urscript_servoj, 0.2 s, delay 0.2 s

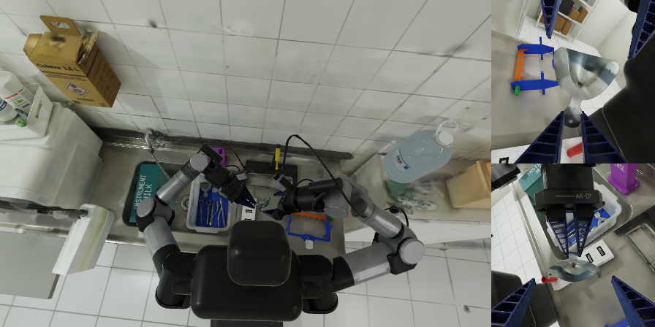R joints -54 -87 11 -133 -125 69 -77, 259 -85 401, 10 69 -71, 80 -48 -36, 92. L joints -58 45 -36 -90 133 84 130, 264 -26 333, -52 -81 -28, -78 32 54, 22. Camera 53 12 1326, 37 0 -93, 2 -100 1
servoj([-0.9356, -1.5207, 0.1982, -2.3168, -2.1834, 1.2062, -1.3436]) # right
rq_move(28) # right
servoj([-1.0039, 0.7807, -0.6207, -1.5636, 2.3135, 1.4636, 2.2673]) # left
rq_move(202) # left

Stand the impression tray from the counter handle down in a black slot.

servoj([-0.9661, -1.4804, 0.2623, -2.3444, -2.1152, 1.1790, -1.2980]) # right
rq_move(27) # right
rq_move(255) # left
